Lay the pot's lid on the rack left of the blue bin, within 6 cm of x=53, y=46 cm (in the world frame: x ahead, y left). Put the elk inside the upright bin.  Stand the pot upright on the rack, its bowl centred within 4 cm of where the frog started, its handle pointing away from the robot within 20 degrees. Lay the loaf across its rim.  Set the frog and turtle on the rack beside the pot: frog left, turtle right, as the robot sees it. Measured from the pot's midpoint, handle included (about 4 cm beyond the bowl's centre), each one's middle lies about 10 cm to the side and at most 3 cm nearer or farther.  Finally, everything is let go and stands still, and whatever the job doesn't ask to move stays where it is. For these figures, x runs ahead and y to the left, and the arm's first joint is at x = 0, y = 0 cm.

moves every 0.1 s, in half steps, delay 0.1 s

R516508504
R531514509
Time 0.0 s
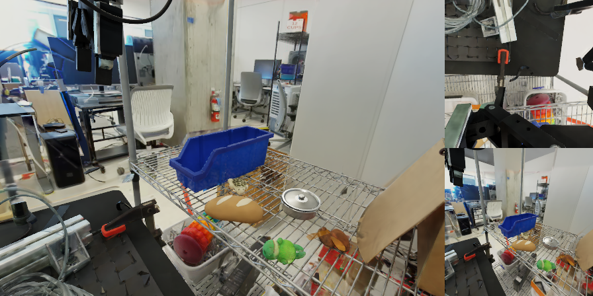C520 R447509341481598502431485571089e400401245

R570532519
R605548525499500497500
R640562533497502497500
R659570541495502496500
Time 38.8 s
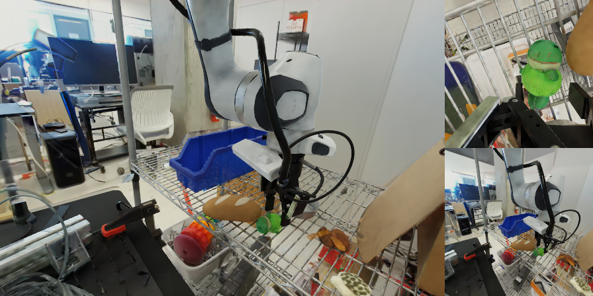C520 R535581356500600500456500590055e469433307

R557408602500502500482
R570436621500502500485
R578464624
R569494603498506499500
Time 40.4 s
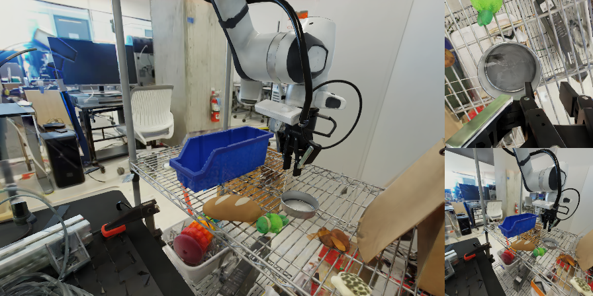C520 R549565381499600500457500590036e470440313

R500496496
R498496495
R498498495
R498498495
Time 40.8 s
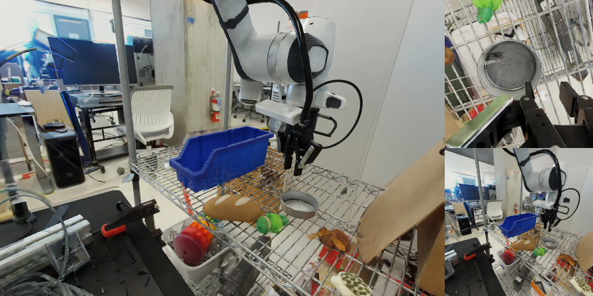C520 R549565381500600500457500590036e470440313

R497498497
R497498497
R497498497
R496498498
R498514499
R497530501
R498566504500502500500
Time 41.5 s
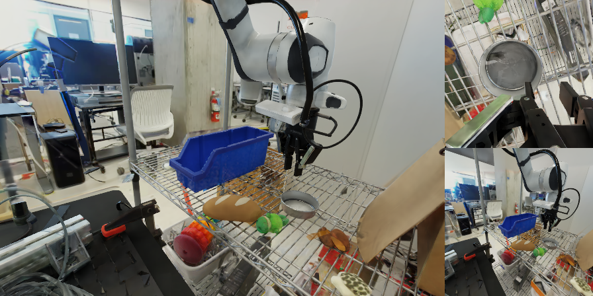C520 R549566381500600499457501590036e471441314

R501596507500504500500
R504604510
R510600517
R513578521505500498500
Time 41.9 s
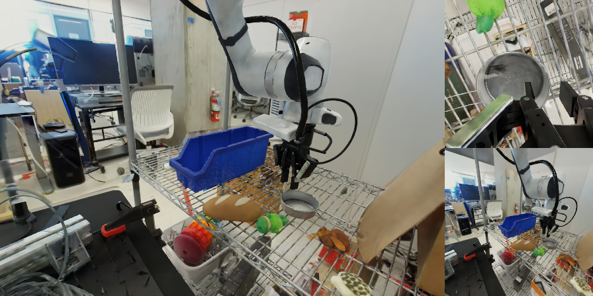C520 R548576379498600497458502591036e472446315

R514556523506500496500
R514532523506500496500
R512518523506500496500
R510510522505502498464
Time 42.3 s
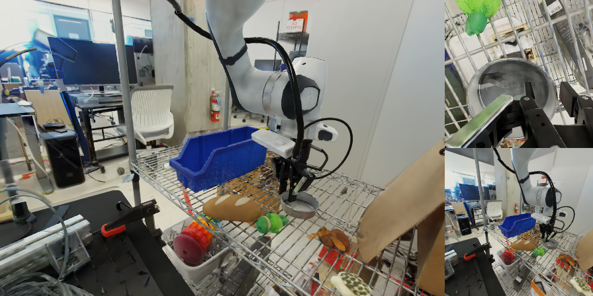C520 R548584379499600497458502591036e474451317

R511508520505502498464
R509510519505500498468
R506510516505500498479
R505512513505500498489
